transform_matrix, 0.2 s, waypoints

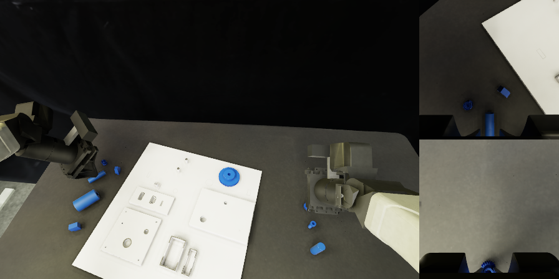R 433 -251 26, 50 1 -87, 0 -100 0, 13. L 472 364 40, 36 -36 -86, -71 -71 0, 26. Camera 198 -25 569, 62 9 -78, 10 -99 -3
right matrix: 0.869 0.003 0.495 0.433 0.001 -1.000 0.005 -0.251 0.495 -0.004 -0.869 0.026; gripper: 0.013
left matrix: 0.607 -0.707 0.363 0.472 -0.606 -0.708 -0.364 0.364 0.514 0.001 -0.858 0.040; gripper: 0.026

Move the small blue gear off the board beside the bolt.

right matrix: 0.868 0.004 0.496 0.433 0.001 -1.000 0.007 -0.251 0.496 -0.005 -0.868 0.025; gripper: 0.000
left matrix: 0.608 -0.706 0.364 0.472 -0.605 -0.708 -0.364 0.364 0.514 0.001 -0.858 0.040
